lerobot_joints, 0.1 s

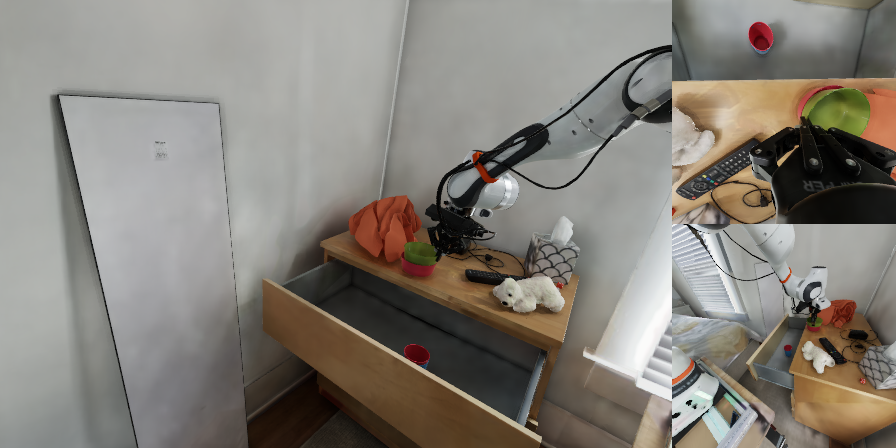R joints -36 39 15 -99 -5 147 58, 661 -258 73, 19 5 -98, 97 17 19, 3. Camera 160 602 504, 71 -61 -35, -63 -78 7
{"j1.pos": -36.4, "j2.pos": 39.4, "j3.pos": 15.1, "j4.pos": -99.4, "j5.pos": -5.2, "j6.pos": 146.9, "j7.pos": 57.9, "grip.pos": 3}

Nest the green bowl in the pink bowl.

{"j1.pos": -35.8, "j2.pos": 40.4, "j3.pos": 14.5, "j4.pos": -98.6, "j5.pos": -5.9, "j6.pos": 147.2, "j7.pos": 58.0, "grip.pos": 30}
